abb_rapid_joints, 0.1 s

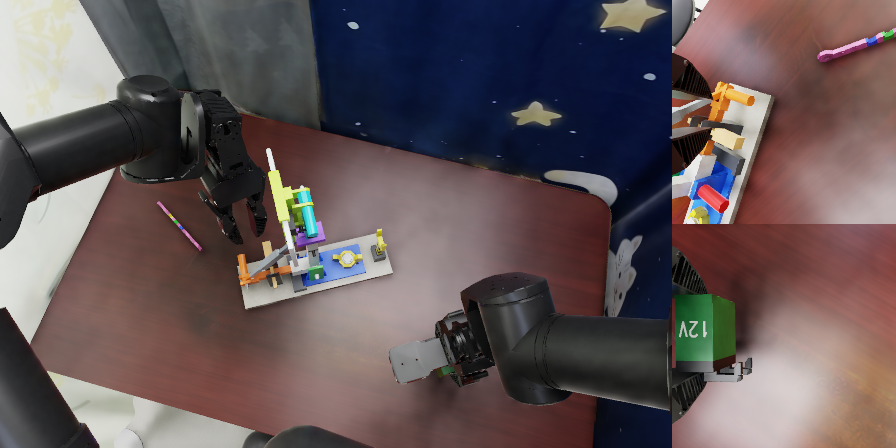R joints -144 -18 153 -136 -60 24 25, 303 -144 70, -1 -1 -100, 84 54 -1, 54. L joints -130 40 -152 -90 -137 25 73, 403 238 132, -37 -17 -91, 69 -71 -14, 24. Camera 148 14 969, 35 9 -93, 26 -97 0
T_ROB_R: MoveAbsJ [-143.7,-18.5,152.6,-136.3,-60.0,23.8,24.5], vmax, fine, tool0;
T_ROB_R: g_MoveTo 54.0;
T_ROB_L: MoveAbsJ [-130.4,39.8,-151.7,-90.0,-136.7,25.3,72.6], vmax, fine, tool0;
T_ROB_L: g_MoveTo 23.6;

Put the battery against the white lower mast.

T_ROB_R: MoveAbsJ [-137.1,-15.1,148.3,-124.0,-51.5,18.9,32.5], vmax, fine, tool0;
T_ROB_R: g_MoveTo 13.3;
T_ROB_L: MoveAbsJ [-144.7,38.7,-160.4,-105.8,-138.6,6.1,65.6], vmax, fine, tool0;
T_ROB_L: g_MoveTo 22.3;
